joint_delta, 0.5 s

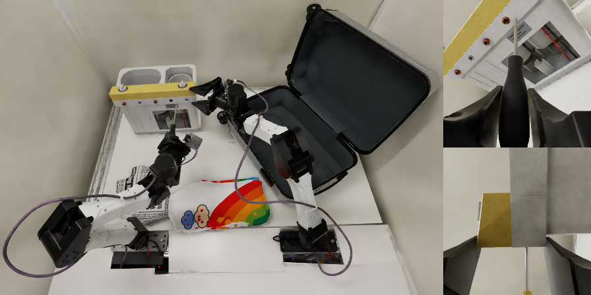R joints 30 129 98 29 -23 90, 502 110 251, 58 81 -3, -3 -2 -100, 70. L joints -44 65 26 38 -43 43, 321 183 230, 100 -1 -1, -1 -73 -68, 27. Camera -174 -17 949, 53 2 -85, 1 -100 -2

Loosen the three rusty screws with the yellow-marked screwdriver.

R499501496507490499459 L497564495568471868473
